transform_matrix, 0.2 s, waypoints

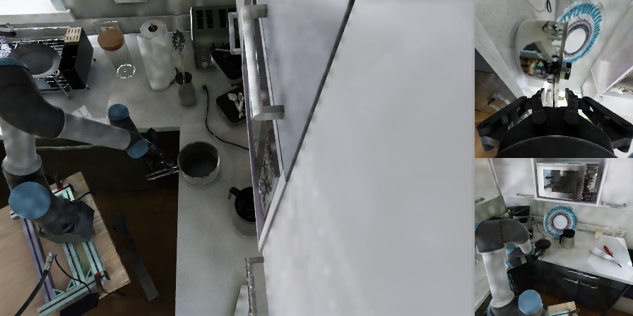R 452 157 100, 80 -60 -9, 15 5 99, 45. Camera 686 -410 1238, 3 45 -89, 100 -7 0
matrix: 0.584 0.151 0.797 0.452 0.801 0.052 -0.597 0.157 -0.131 0.987 -0.090 0.100; gripper: 0.045

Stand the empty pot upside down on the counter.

matrix: 0.633 0.153 0.759 0.472 0.762 0.051 -0.646 0.138 -0.138 0.987 -0.084 0.097
